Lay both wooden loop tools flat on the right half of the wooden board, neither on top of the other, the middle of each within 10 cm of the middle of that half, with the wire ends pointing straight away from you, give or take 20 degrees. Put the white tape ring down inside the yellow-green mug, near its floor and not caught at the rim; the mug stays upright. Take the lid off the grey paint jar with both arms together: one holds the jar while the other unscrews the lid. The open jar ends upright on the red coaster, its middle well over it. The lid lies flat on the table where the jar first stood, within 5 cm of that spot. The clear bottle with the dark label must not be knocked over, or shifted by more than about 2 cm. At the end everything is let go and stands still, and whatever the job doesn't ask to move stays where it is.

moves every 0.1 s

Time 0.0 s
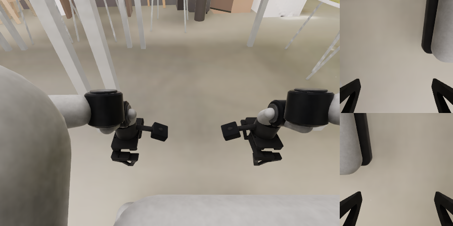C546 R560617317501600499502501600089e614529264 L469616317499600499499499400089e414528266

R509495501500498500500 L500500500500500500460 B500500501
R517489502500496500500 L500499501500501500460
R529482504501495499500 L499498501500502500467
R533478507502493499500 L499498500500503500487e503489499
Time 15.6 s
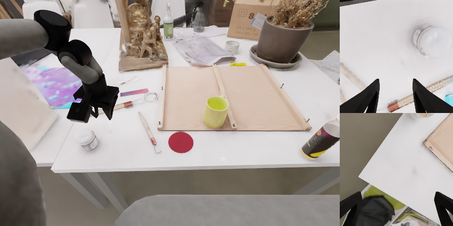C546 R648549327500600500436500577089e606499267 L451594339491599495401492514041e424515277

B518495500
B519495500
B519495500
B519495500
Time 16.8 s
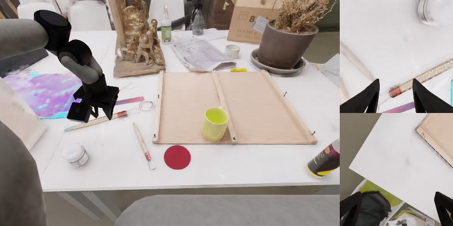C546 R644550329500600500436500576089e602501269 L446595339491599495401492513041e420516277

B519495500
B518495500
B518495500
B518495500
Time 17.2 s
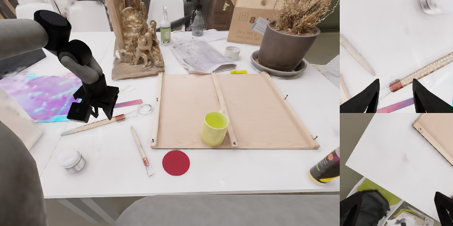C546 R645551325500600500437500578089e602502265 L447596338491599495401492515041e420518276

B519495500
B519495500
B519495500
B519495500
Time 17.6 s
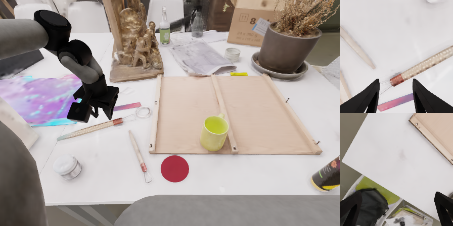C546 R646553324500600500436500577089e604503264 L448598335491599495401492513041e422519273

B518494500
B518494500
B518494500
B519495500
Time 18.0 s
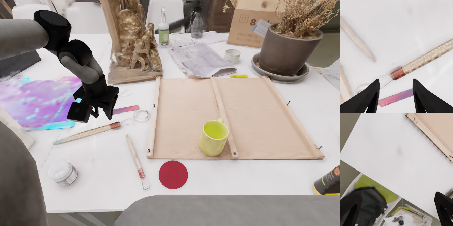C546 R644554326500600500436500577089e602504266 L446598337491599495401492514041e420520275

B519495500
B519495500
B519495500
B519495500
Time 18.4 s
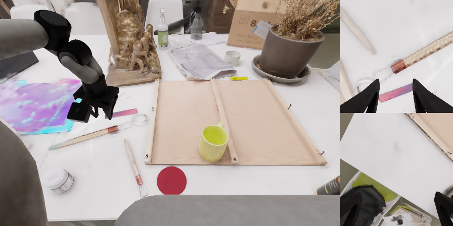C545 R645553329500600500436500577089e603503268 L447597339491599495401492513041e421519277

B519495500
B518495500
B513496500
B509497500
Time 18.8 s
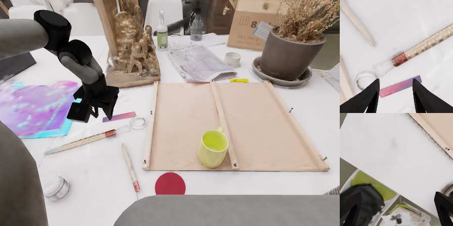C546 R645551328500600500436500577089e602502268 L447596339491599495401492513041e420518277

hold
hold
hold
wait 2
L496499499499505501500
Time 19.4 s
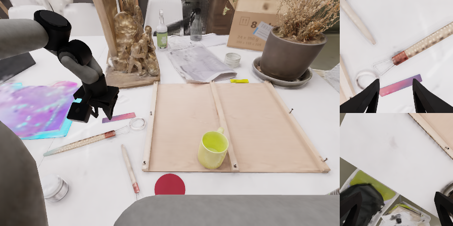C545 R649549326500600500436500577089e607499266 L451594338491599495401492514041e425515276

L491500497499510503500
L489504495498514504500
L489507492497517505500
L488509492497517505500
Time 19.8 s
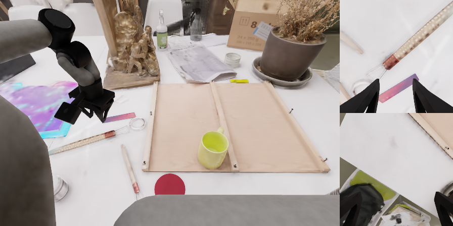C545 R649549326500600500436500577089e607499266 L446595337483599496407485535041e424519277

L489510492497517505500
L487512491497516505500
L488511491497517505500
L487509493498517506500
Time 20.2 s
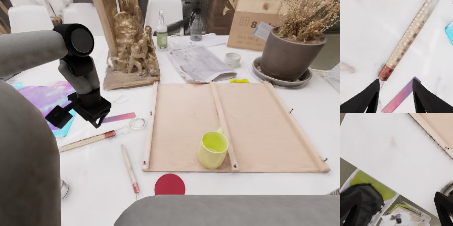C545 R649549326500600500436500577089e607499266 L441599336475597501420479557041e422522276

L488512491498516506500
L489514489498514505500
L491513491499512504500e509474494
L492505497500510504500
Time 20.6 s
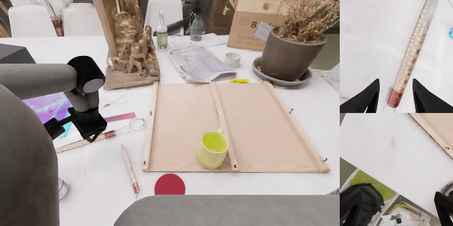C545 R649549326500600500436500577089e607499266 L436607329468595500434478572041e422520273

L494490511504505503500
L501491512505506501500
L499501502502506501500e509484500
L496504498500506502500
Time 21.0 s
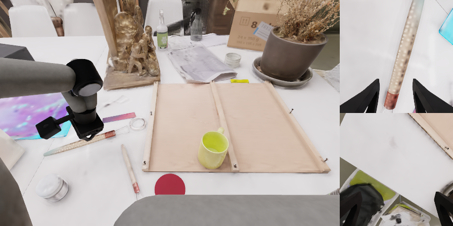C545 R649549326500600500436500577089e607499266 L435607330466594506441474576041e426514273

L497499504502506502500
L499498505502506502500
L496502501501505502500
L498501502501504501500
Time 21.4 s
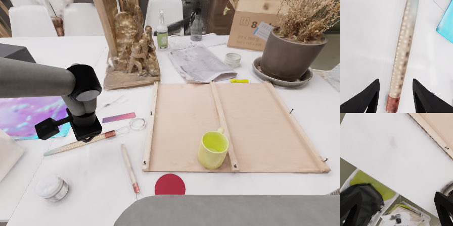C545 R649549326500600500436500577089e607499266 L434608330465593509447472580041e428510273

L499498503
L500497504e505494502
L500499502e504495502
L500498501
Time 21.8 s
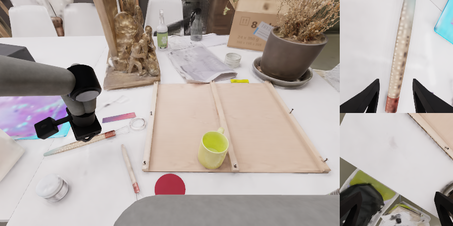C545 R649549326500600500436500577089e607499266 L433608331465593510448472581041e429509273

L501498501
hold
L499498501
hold
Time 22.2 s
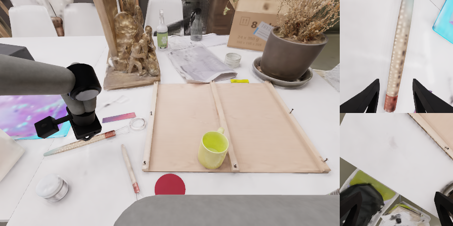C545 R649549326500600500436500577089e607499266 L434607331465593511448471580041e429509273

hold
hold
hold
hold
L502505504498502499500
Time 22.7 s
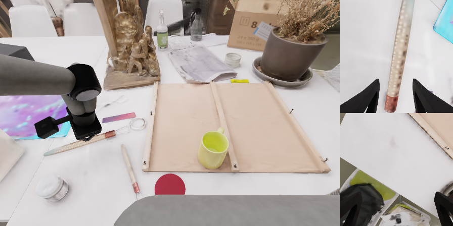C545 R649549326500600500436500577089e607499266 L434608332465593511448471581041e430509274

L505511507496504498500
L506517508495505497500
L506519508495505498500
L505513506496504499500
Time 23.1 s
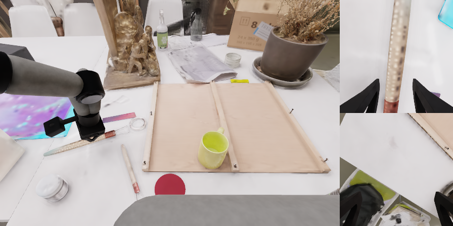C545 R649549326500600500436500577089e607499266 L434614335468594508452476584041e433510279

L503511503497503499500
L500511500e511498509
L497510499e511497509
L500506501
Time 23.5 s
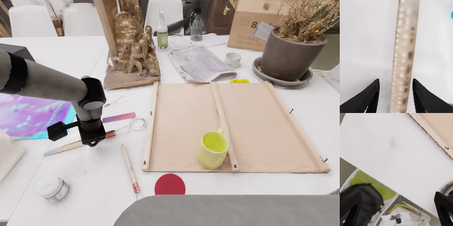C545 R649549326500600500436500577089e607499266 L434620334468595505454480586041e437511283

L501502506
L499504502
L499504501e511495506
L500505500e514494508
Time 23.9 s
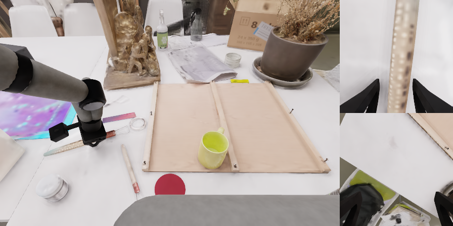C545 R649549326500600500436500577089e607499266 L434622335469595506453480586041e439511285

L500502503
L501502503
hold
Le504498502
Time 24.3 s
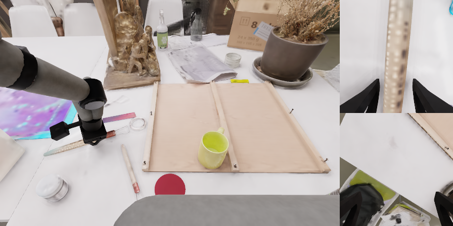C545 R649549326500600500436500577089e607499266 L433622336468595507454478586041e441511286

Le504498502
hold
hold
L501501497
L501500496
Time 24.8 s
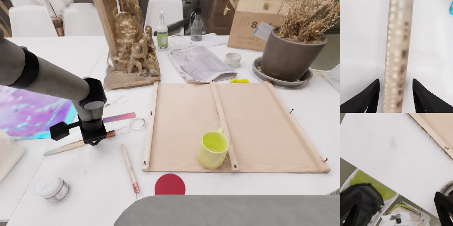C545 R649549326500600500436500577089e607499266 L433622336469595507454478586041e442510286

L500500497500500500460
L500500497500500500460
L499498500501500500474
L499498501501500500481
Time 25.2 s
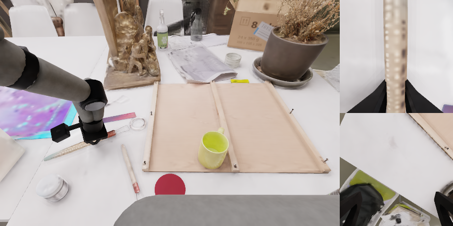C545 R649549326500600500436500577089e607499266 L434623335469595506454480586020e442510286

L498498502501500500481
L498498502501500500481
L499498501
L500498501
L499498501
L499498502
L499498502
L499498501
L500498501
L499498501
L499498501
L499498501
L499498502
L499498502
L499498501
L500489501
L500479501
L503462502501494501490
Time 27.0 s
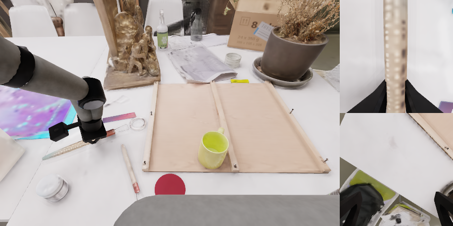C545 R649549326500600500436500577089e607499266 L434619335469595506453479586020e442507285

L507449505501489501490
L515443510502485501490
L519442513502483501490
L524451521502482501490
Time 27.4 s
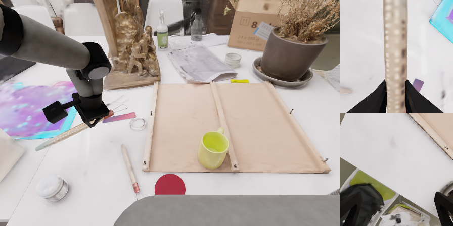C545 R649549326500600500436500577089e607499266 L438601337466594502439476575020e444500281

L528459529502482501490
L530476531502486502490
L528491527501489502490
L527500523499490501490
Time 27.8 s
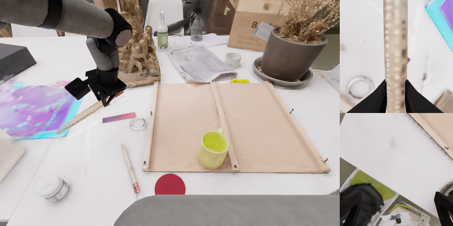C545 R649549326500600500436500577089e607499266 L450591351464593497423472557020e455502290

L518499514499494500490
L523498512500493500490
L529497513500489501490
L536496519501489502490
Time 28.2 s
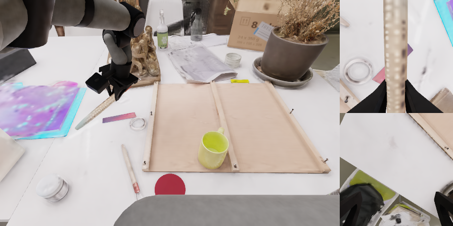C545 R649549326500600500436500577089e607499266 L456591356463593493417470547020e462506297

L542498511500489501490
L543498505500489501490
L539496503500490502490
L539495499500490502490
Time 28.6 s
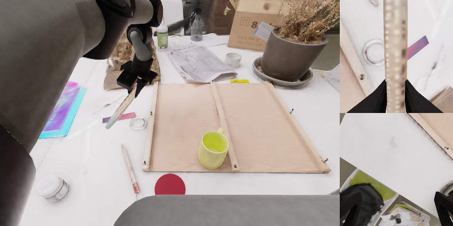C545 R649549326500600500436500577089e607499266 L472591360463592487410468529020e481512302

L539496493500490501490
L537496493500491501490
L528494497501494501490
L523493497501496500490
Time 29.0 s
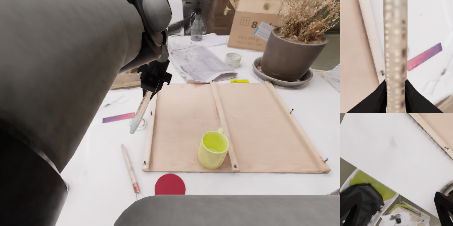C545 R649549326500600500436500577089e607499266 L484592357464591482407467518020e490516301

L518495495501496500490
L515495496501496500490
L509494497501497501490
L507494498501497501490
